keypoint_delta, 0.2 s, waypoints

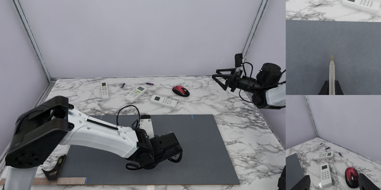R 314 445 651, -82 -1 57, 56 19 81, 68. L 5 590 421, -2 61 79, 100 -2 4, 7. Camera 656, -1 65 76, 100 1 0

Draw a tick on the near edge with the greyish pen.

R500501500497498496502500503 L506522498493496504507496504
